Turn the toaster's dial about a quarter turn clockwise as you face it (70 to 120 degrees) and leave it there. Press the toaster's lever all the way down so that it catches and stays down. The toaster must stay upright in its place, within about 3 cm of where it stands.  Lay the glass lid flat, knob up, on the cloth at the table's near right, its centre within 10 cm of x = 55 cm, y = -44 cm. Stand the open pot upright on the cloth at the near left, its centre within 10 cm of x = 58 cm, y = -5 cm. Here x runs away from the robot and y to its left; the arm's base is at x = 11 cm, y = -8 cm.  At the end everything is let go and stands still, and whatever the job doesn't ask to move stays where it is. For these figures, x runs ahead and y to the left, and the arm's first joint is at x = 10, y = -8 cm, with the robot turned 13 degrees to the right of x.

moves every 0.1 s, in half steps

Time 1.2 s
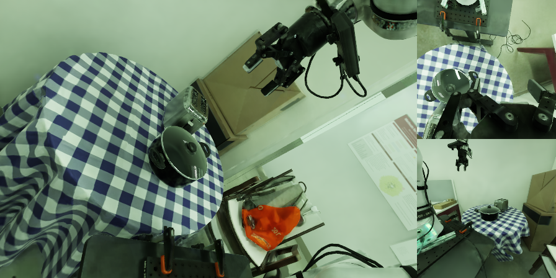C527 R563526357496597476405489470088e621451268

R511520514503500500500
R524540530504502499500
R536560545507502499500
R546574555509502497500
R552578558509502497500
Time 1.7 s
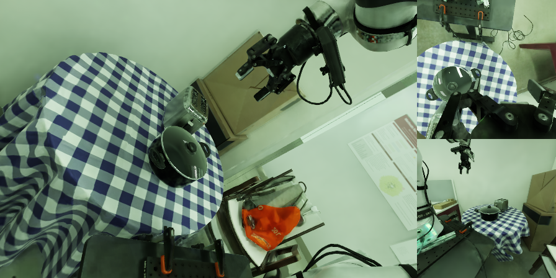C527 R566534363496598478405490472088e621451270

R539556543506500497500
R541554541507500496500
R542554546509500497500
R546564553511500497500
R541550541509500497500
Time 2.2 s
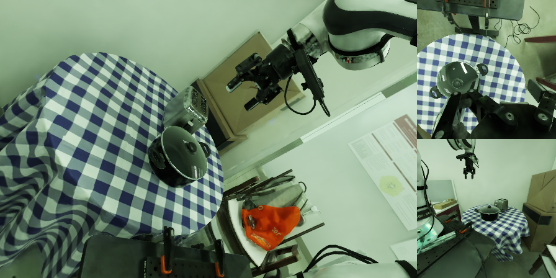C527 R573545371496598482404491473088e620451274

R542554543507500496500
R542556546507498496500
R546564553510500496500
R538552541507498496500
R542556543507498496500
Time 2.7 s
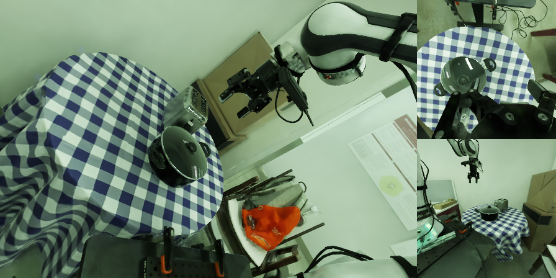C527 R579555378497599486403493475088e619452280

R544558547509498497500
R548564554509500497500
R539550540506500497500
R541554541507500496500
R541558547509500497500
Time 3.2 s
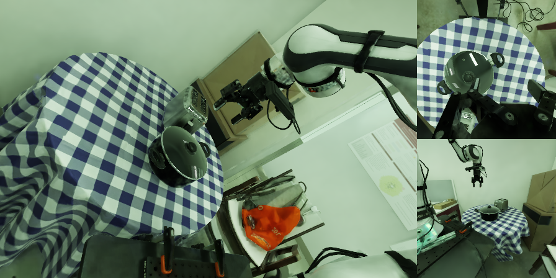C527 R585566386497599490403495476088e618453286

R546564553510500496500
R539550540507498496500
R542554543507498496500
R542558546507498496500
R546566553509498497500
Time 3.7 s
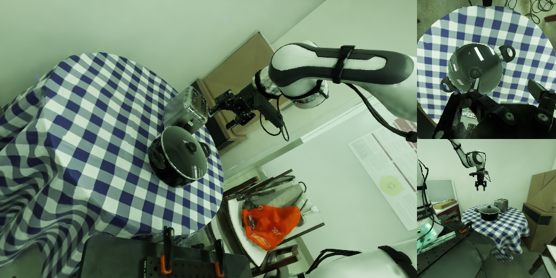C527 R591576393498600495403497478088e618455294

R538552541506498497500
R539558543504498496500
R539560546504498496500
R542568554507498496500
R534552545506498497500
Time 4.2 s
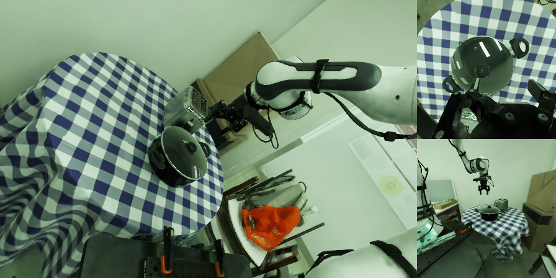C527 R597588400499600498402498479088e617458303

R535558547503498497493
R532558547503498497493
R534558548503498497495
R531554545
R524540536
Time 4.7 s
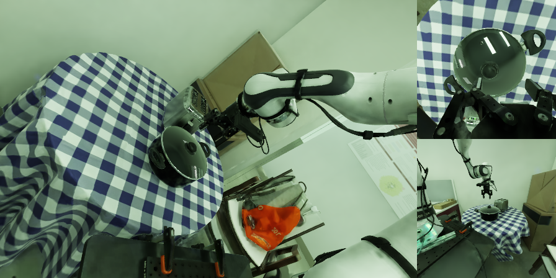C527 R601598405499600499402499480081e617463312

R520532531
R517526528
R517522526
R517520526
R517520523
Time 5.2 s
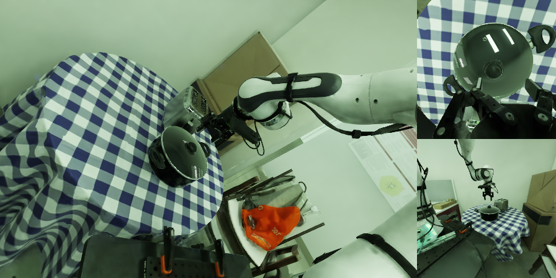C527 R603603408499600499402499480081e616466316

R515518521
R515518521
R514518520
R513512518
R510508516
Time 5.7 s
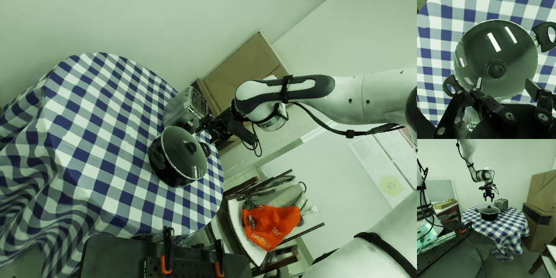C527 R604606409499600499402499480081e616467319

R510504513
R510500513
R508500511
R508500509
R506502506
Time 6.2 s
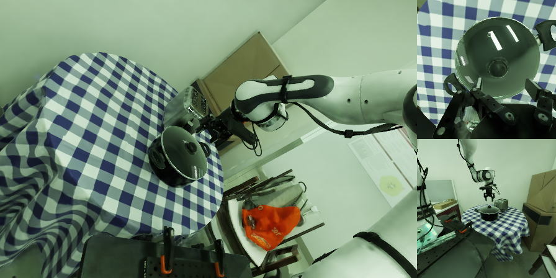C527 R605606411499600499402499479081e616468320

R503502503
hold
hold
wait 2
R501522496
R504544493
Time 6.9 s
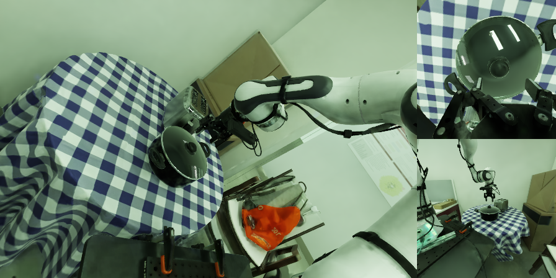C527 R605607411500600500402500478081e616469321

R504566490
R506580489
R504580490
R503576492
R501550496
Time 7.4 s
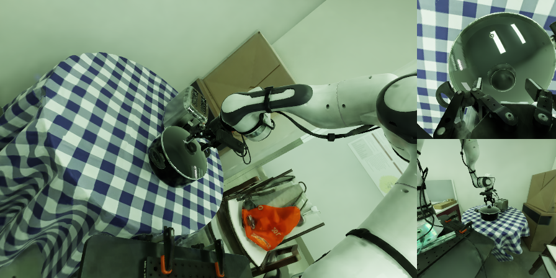C527 R606621410500600499402500478081e616474327

R501526499
R500506503
R500496503
R500494503
R501496499
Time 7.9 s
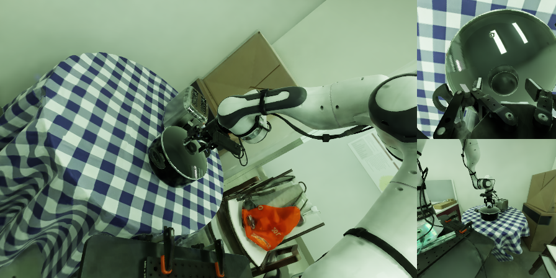C527 R606623410500600500402500478081e615476329

R500496497500500500460
R500498497500500500460
R500498497500500500460
R500498497500500500460
R500498497500500500460
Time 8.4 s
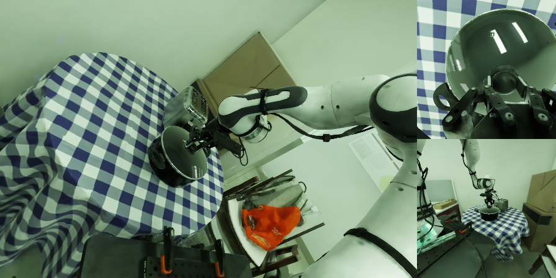C527 R606623410500600500402500478049e615476329

R500500494500500500460
R500500494500500500460
R500500494500500500460
R500500494
R500500494
R500500494
R500500494
R500490494
R500480494
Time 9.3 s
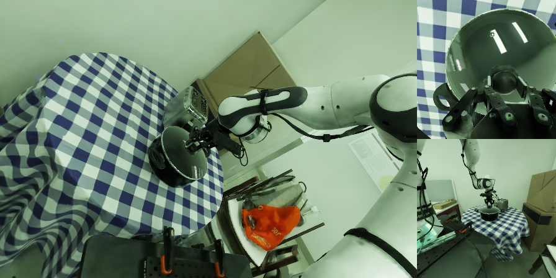C527 R606623410500600500402500478049e615476328

R501458496
R500436500
R500418500
R500402503
R500416503
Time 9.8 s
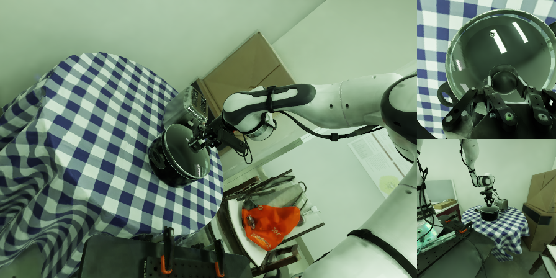C527 R606617409500600500402500478049e616473325

R500436503
R500456503
R500470503
R500474506
R499476507
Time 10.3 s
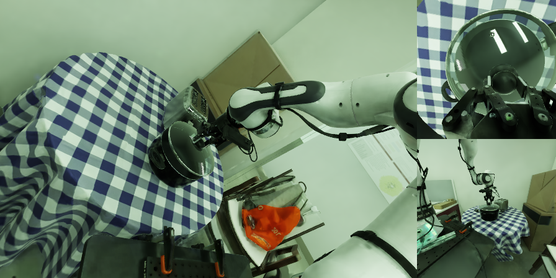C527 R606612409500600500402500478049e616470322

R499480507
R499486507
R500494506
R499502504
R500506503
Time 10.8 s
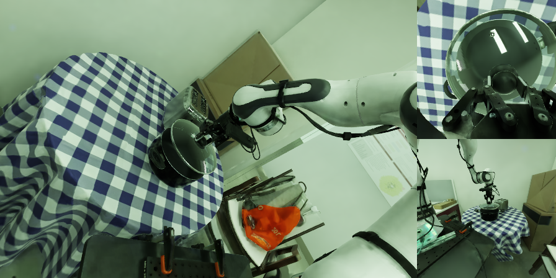C527 R606609409500600500402500478049e617468320

R499506504
R499506504
R530504507
R559502509
R557502509
R571500509
R576498509
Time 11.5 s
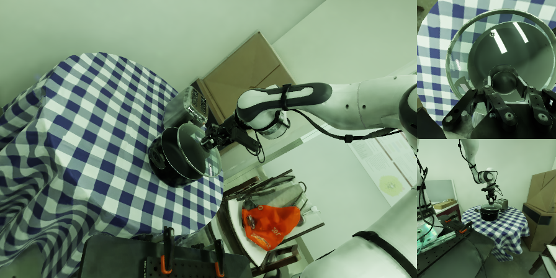C527 R615609410501600500402501478049e619468321

R586496510
R571496509
R573496509
R573496509
R582494509
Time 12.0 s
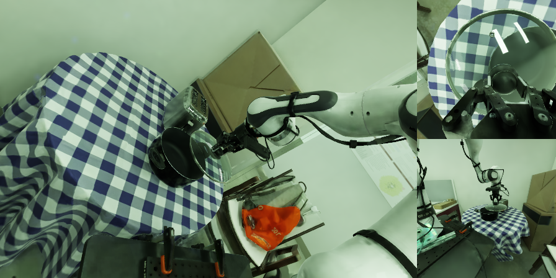C527 R631608411502600500403502477049e624469321

R565496509
R569498510
R572498510
R581498513500502506490
R564502513500502506490
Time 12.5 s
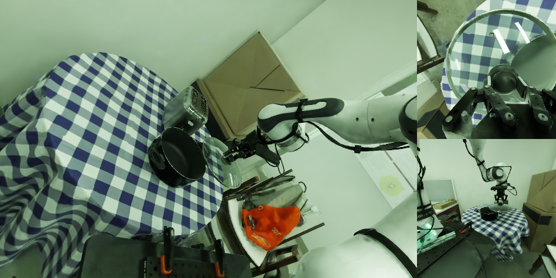C527 R646606412503600500403503477049e628469321

R568502515500502506490
R572504516501502507490
R579504517501502507490
R566506516501502507490
R571508517501502507490
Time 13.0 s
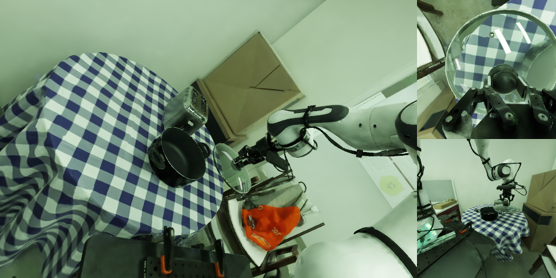C527 R661605413502600499403502477049e633470322

R573508517501502507490
R582508520503502506490
R566510519501504504490
R558534519501504504490
R549560519501502507490
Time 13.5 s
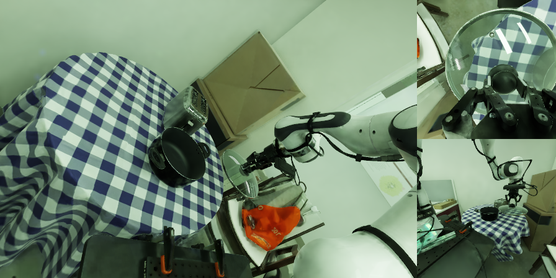C527 R675605414503600499403502477049e638473324

R538568519501502507490
R522588520503502506490
R508598523504502504490
R496594524506502506490
R487600524506504506490
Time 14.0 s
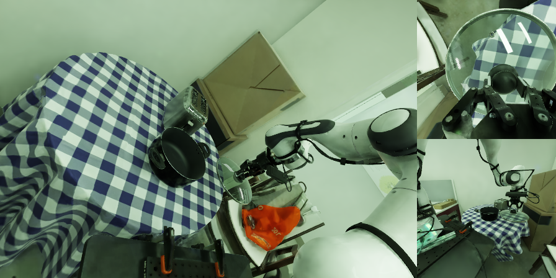C527 R678619414502600497403501476049e641481330

R484602524506504506490
R486592523507504504490
R479594524507504504490
R470590524507504504490
R472572522507506504490
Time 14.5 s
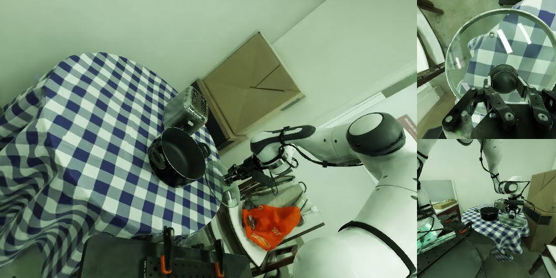C527 R676633415502600497403501475049e642489336

R469566522507506504490
R469556522507508504490
R470550521507508504490
R472546520506510503490
R479538515506510503490
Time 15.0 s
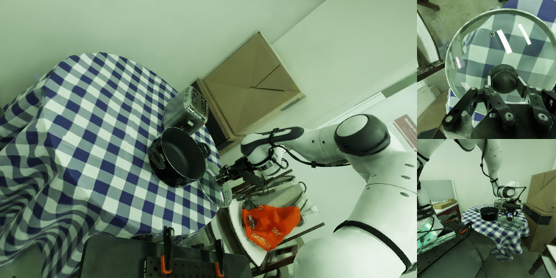C527 R671642417501600497403501474049e641495340

R483534514506510503490
R489532511506510503490
R491532511506510503490
R490534510506510503490
R490536510506510503490
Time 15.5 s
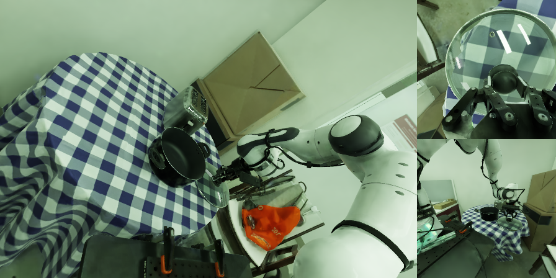C527 R670645417502600497403501474049e641498342

R487536510506510503490
R490530510504510504490
R490522510504508504490
R491518508506508506490
R491514508506508506490
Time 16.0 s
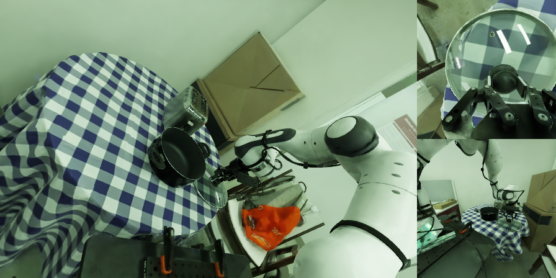C527 R669647418502600497403501474049e641500343

R491514506504508504490
R491514506504508504490
R493514504506508503490
R497510503504506501490
R499508499
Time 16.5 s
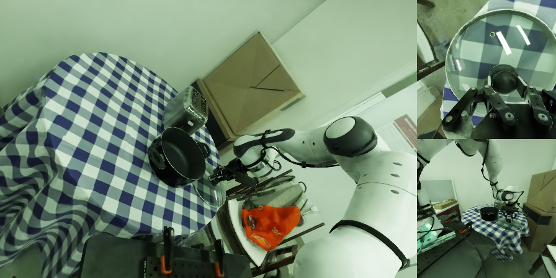C527 R668648419500600500403500477049e641500343

R500506497
R500506497
R499506496
R499506496
R499502496500500500528
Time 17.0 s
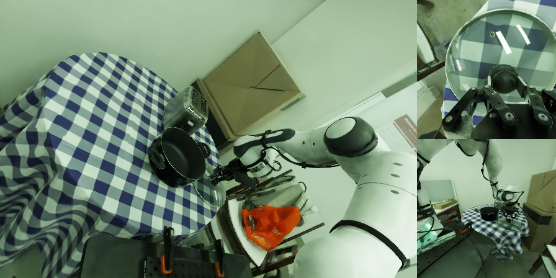C527 R668648419500600500402500478049e641501343

R499496496500500500528
R499496496500500500528
R499494493499500501520
R496468490499500501510
R494440491
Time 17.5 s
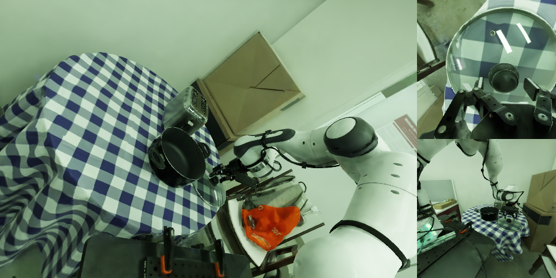C527 R669648420500600501402501479077e641499342

R490398490
R486362483
R466342471493500501500
R447336460491502503500
R423368450490506501486
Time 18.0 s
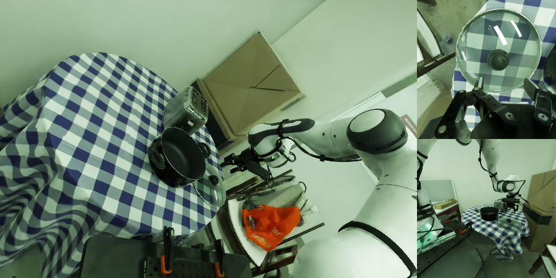C527 R666627423499600504402500481075e639487336

R410404443492510500486
R407436440492510500489
R408464439492512500488
R418480443492512500489
R430486451493510499489
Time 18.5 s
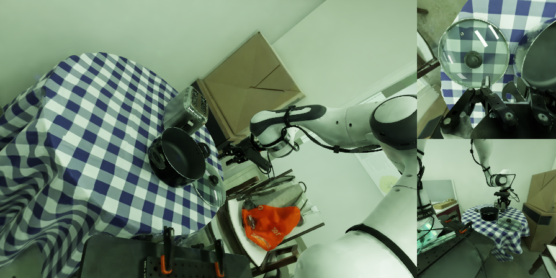C527 R648618418497600501401498488054e631477330

R444488460494510497500
R465486467497506497500
R472486472497506497493
R479484473497504497493
R480484474497504497495
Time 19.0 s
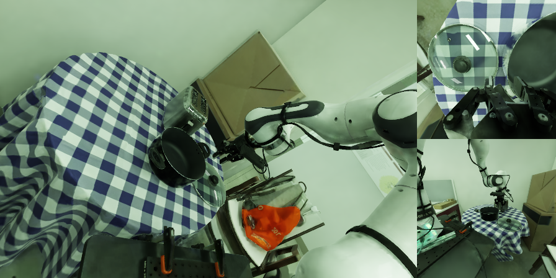C527 R640619415498600501400498493045e628476329

R479484476
R480486477
R480486477499502499500
R483486477
R483486477
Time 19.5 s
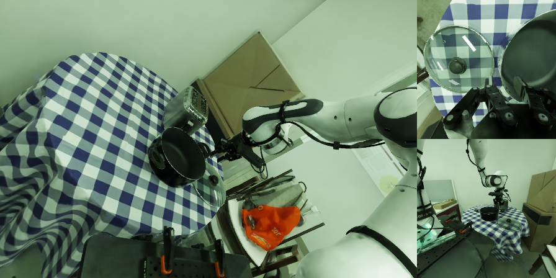C527 R636619414498600501400498494045e626475328

R487484479
R492484480
R496484482
R500484483
R500484483
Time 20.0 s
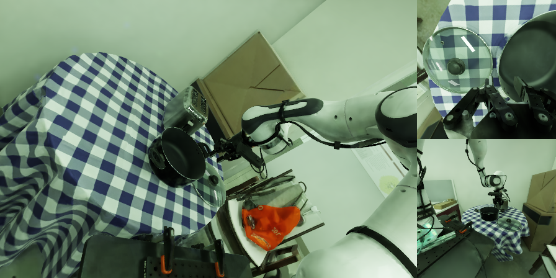C527 R635618413498600501400498495045e626475327

R499486484
R499490487
R497494491
R499498496
hold
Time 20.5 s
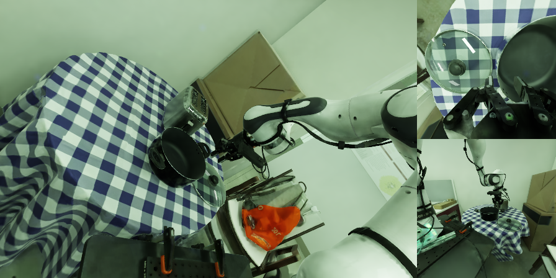C527 R635616411498600501400498494045e625473326

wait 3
R501502504
R501502504
R501502504
R501502504
R501502504
R501502504
R501502504
R500502503
R501504501
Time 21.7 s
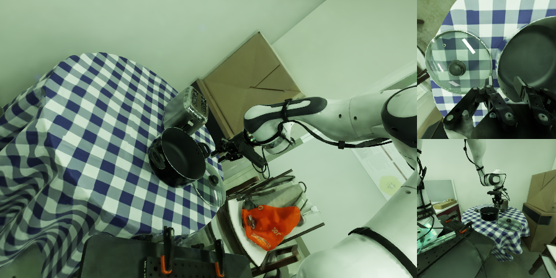C527 R635616411498600500400498494045e625473326

R501504501
R501504501
R501504501
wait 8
R500528497500502500500
R501556496
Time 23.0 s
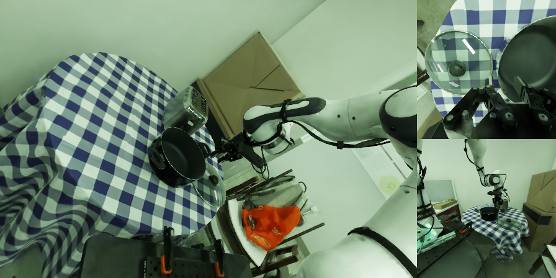C527 R635618411498600499400498495045e625474327

R503580497
R501594501
R500596506
R499586510
R499562513
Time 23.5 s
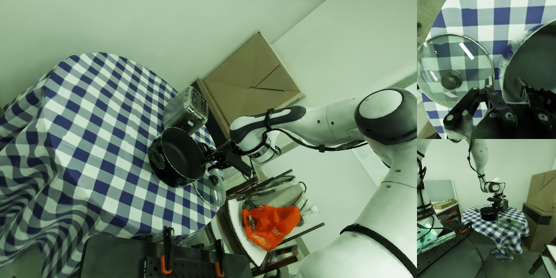C527 R636633409499600498400499496045e625482334

R499536513
R499514513
R497502511
R497496508
R497498506504498501460
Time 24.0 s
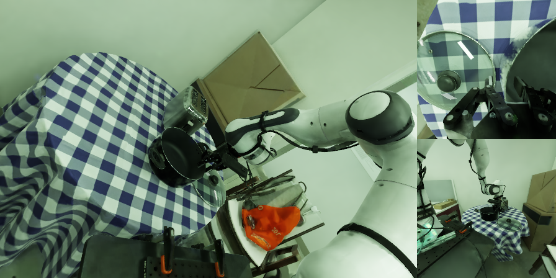C527 R636636411499600499400499497043e626485336

R497498503503498500460
R499500499501498501460
R500500497500498500470
R500500497500498500480
R500500497500500500491
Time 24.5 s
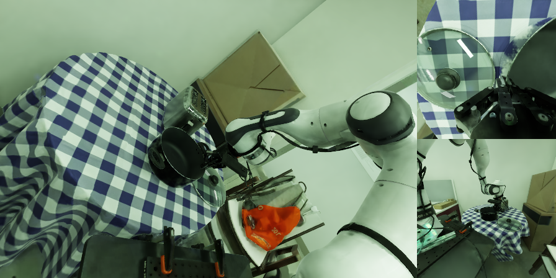C527 R636636411498600500400498495004e626485336

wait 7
R499494496500500503497
R499486496500500508497
R497472497499500513497
R497458497498500516497
R499444499499498513497
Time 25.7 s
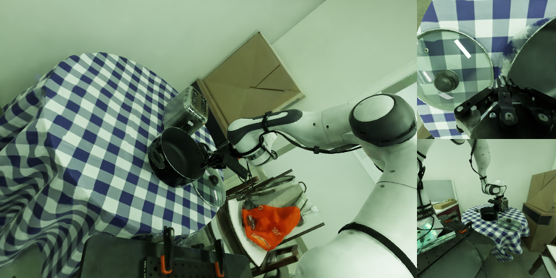C527 R636636411493600500400493497004e629484336

R499428499499498510497
R499432499499496507497
R496440499499498507497
R493450499499498504497
R493458499
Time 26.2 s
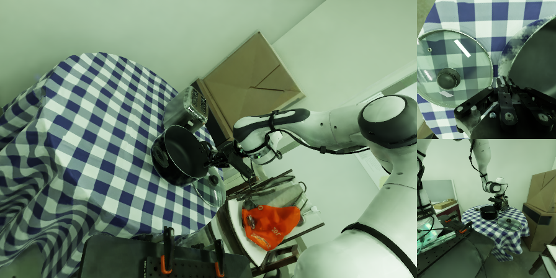C527 R636632411491600500400491497004e631482334

R493462499
R494462500
R496464501
R499472501
R500484500
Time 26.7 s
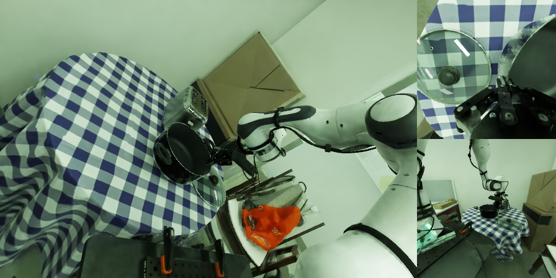C527 R635627411490600500401490496004e630479332

hold
R501506499
R501510499
R500508503
R500508506
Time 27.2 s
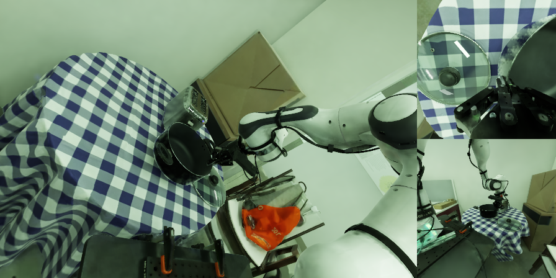C527 R635627410490599499401490496004e630478331

R501506507
R501506507
R483504486
R463504466501504501497
R447500443501506501497
R437494427501508499497
R444486432500508497497
R444478429501510496497
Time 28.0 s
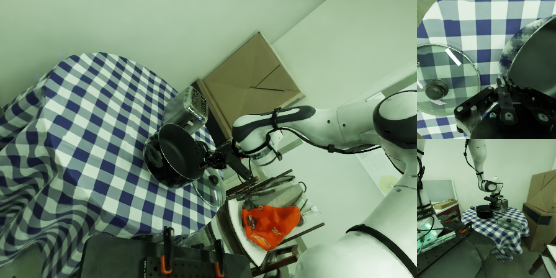C527 R626629401488599498401488497004e628476329

R441474426503512497497
R451476436503512497497
R448478430503512497497
R445480428503512497497
R455480440503510497497
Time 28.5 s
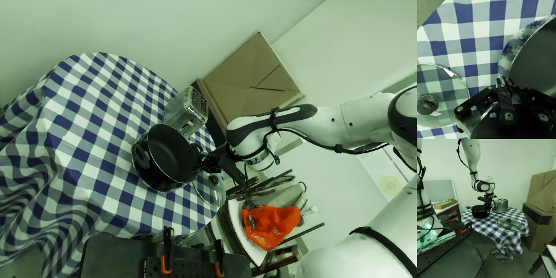C527 R616629390488599499401488502004e624472325

R451482436503510497497
R447484435503510497497
R458482449504510496497
R452484443504510496497
R448486439504512496497
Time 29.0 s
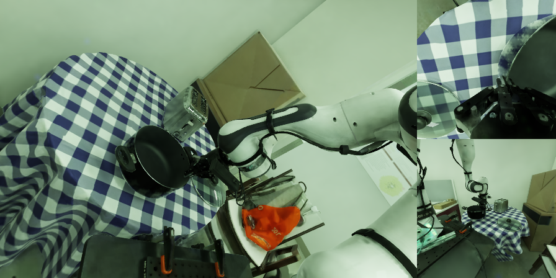C527 R608630379489599499401489505004e620470322

R456484450503510497497
R451488445503510497497
R452488446504510499497
R459488456506510497497
R463498460506508497497
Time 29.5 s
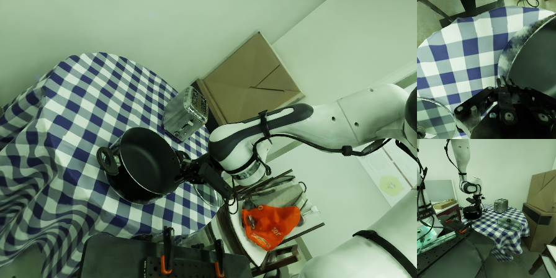C527 R599631369489599499401489509004e616469320

R472504469506508497497
R475508474504508499497
R482508484504506499497
R486512491504506499497
R489516497504506499497
